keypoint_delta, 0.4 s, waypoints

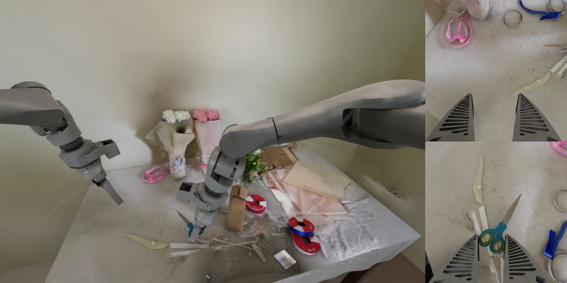R -66 586 355, -28 96 7, 25 0 97, 53. L -378 503 451, 12 99 12, 73 0 -69, 94. Base. Camera 667, 0 52 85, 100 1 0

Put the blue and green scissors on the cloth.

R414512578512501495489500487 L500500500503500497497500503 B500500500
